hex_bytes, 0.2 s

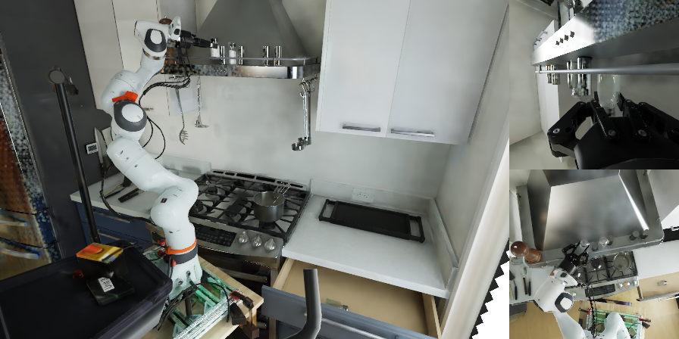R -191 -28 1483, 90 19 38, -39 -1 92, 40. Camera 857, 0 38 93, 100 0 0

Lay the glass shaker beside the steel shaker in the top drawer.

7CC8027FD7FA8027F9FFF
